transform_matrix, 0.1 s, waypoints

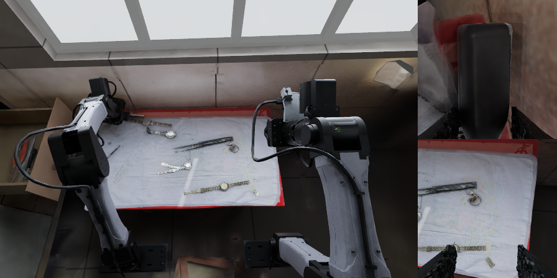R 295 -205 275, 49 17 -86, 8 -99 -15, 49. L 546 348 22, 46 10 -88, 87 -23 43, 43. Camera 7 -25 821, 45 0 -89, -3 -100 -2
right matrix: 0.870 0.079 0.486 0.295 -0.002 -0.986 0.165 -0.205 0.492 -0.145 -0.858 0.275; gripper: 0.049
left matrix: 0.156 0.873 0.461 0.546 0.968 -0.227 0.104 0.348 0.196 0.431 -0.881 0.022; gripper: 0.043

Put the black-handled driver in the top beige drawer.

right matrix: 0.873 0.077 0.481 0.295 -0.006 -0.986 0.168 -0.204 0.487 -0.149 -0.860 0.274; gripper: 0.050
left matrix: 0.155 0.870 0.467 0.545 0.970 -0.225 0.098 0.347 0.190 0.438 -0.879 0.019
